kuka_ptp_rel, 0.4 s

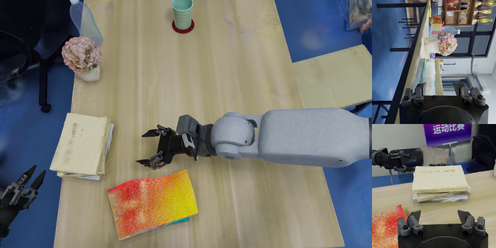R joints -149 -53 90 109 79 -9 -7, 420 109 128, 18 79 -59, 97 -22 0, 75. L joints 97 -29 -25 -76 -125 28 56, 395 424 63, 86 -51 1, -1 1 100, 56. Camera 152 -15 859, 42 -1 -91, -6 -100 -2

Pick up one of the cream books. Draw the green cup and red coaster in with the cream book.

R: PTP_REL {A1 -5.84, A2 -13.05, A3 1.84, A4 -11.96, A5 0.59, A6 0.94, A7 0.30}
R: GRIP(74.3)
L: PTP_REL {A1 -0.30, A2 1.21, A3 1.79, A4 0.07, A5 -0.88, A6 -0.80, A7 0.83}
L: GRIP(55.4)
